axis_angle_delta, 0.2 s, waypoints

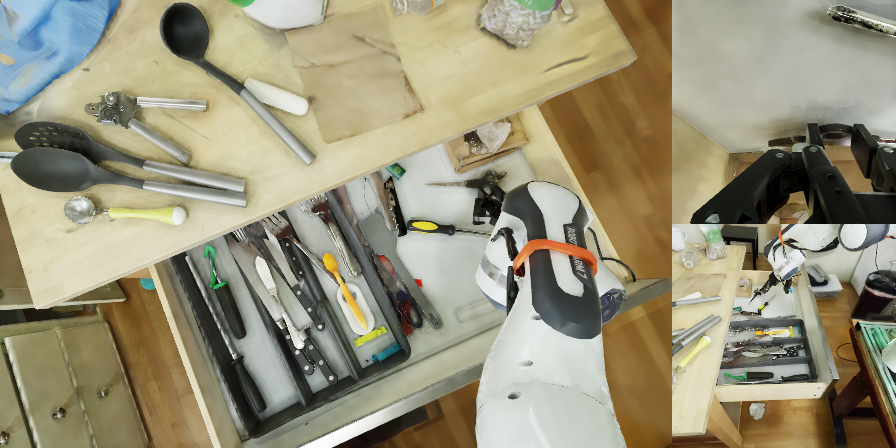R 612 -510 -167, 63 -11 -77, 17 98 0, 29. Camera 533 -155 622, 15 -5 -99, -32 -95 0

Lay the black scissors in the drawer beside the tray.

position: 0.1 -0.1 -0.1; rotation: -0.94 -0.32 -0.09 0.2; gripper: 0.0
